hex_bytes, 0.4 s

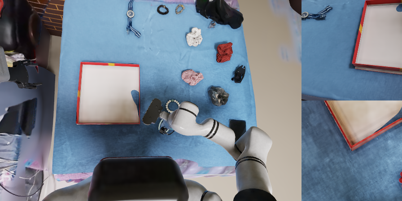R 159 853 71, -2 100 0, 45 1 89, 0. L -328 689 231, 40 86 32, 21 25 -94, 63. Camera 861, 12 97 21, 99 -12 0

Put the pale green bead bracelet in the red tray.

8057FB7D17FD800802FFF800800800800800800002
